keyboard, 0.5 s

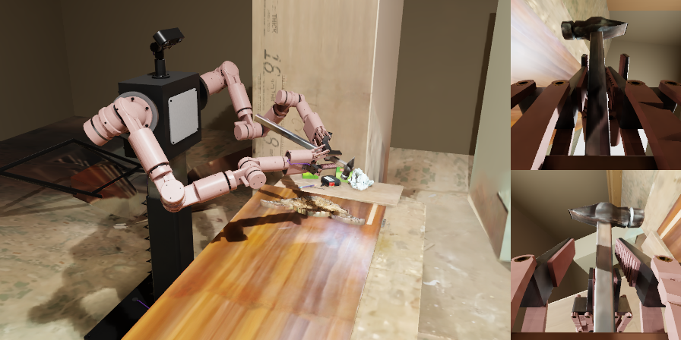R 272 562 1647, 91 7 40, -21 93 31, 48. L 251 557 1683, 24 38 -89, 21 -92 -33, 20. Camera 888, 0 34 94, 100 0 0

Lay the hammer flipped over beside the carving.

R> a12 r1 s21 i1 l1 z3 L> x20
